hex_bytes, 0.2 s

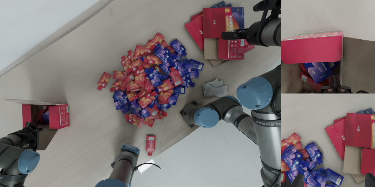R 384 560 281, -6 89 45, 99 0 13, 88. L -570 788 -162, -5 99 11, -1 11 -99, 1. Camera 999, 0 100 5, 100 0 0

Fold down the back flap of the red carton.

80080080080080080000073FA855F198C7367D1FF9
